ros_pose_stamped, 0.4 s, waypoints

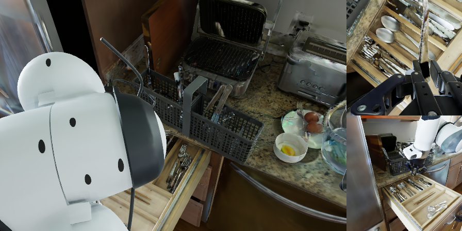R 461 233 89, 37 -21 -91, -89 -37 -27, 20. Camera -51 -112 866, 63 17 -75, 27 -96 0
pose: {position: {x: 0.4609, y: 0.2333, z: 0.0895}, orientation: {x: -0.800, y: 0.559, z: -0.216, w: 0.019}}
gripper: {position: 0.0196}

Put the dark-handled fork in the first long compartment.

pose: {position: {x: 0.4489, y: 0.2781, z: 0.0438}, orientation: {x: -0.913, y: 0.364, z: -0.184, w: -0.014}}
gripper: {position: 0.0000}
